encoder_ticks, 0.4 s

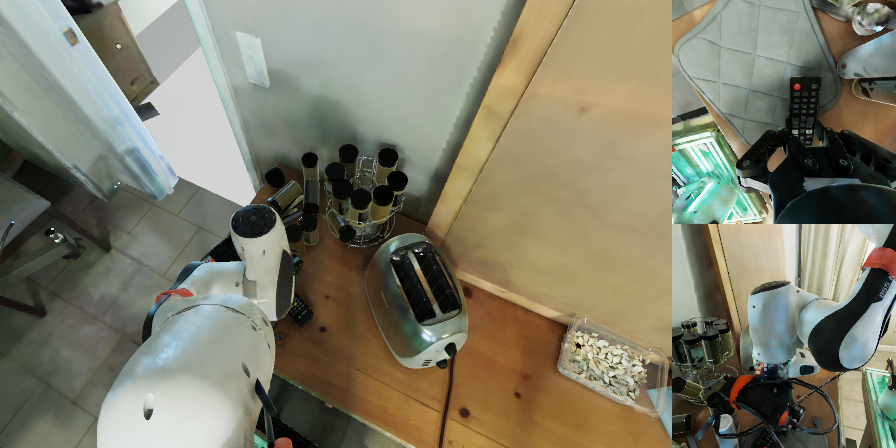R joints -7 1 42 -147 1 147 140, 366 261 25, 0 0 -100, 97 -26 0, 44. Camera 197 7 853, 41 25 -88, 51 -86 0
1970,2064,2527,374,2063,3720,3645,44

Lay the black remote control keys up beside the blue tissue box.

1970,2060,2527,374,2070,3717,3638,5
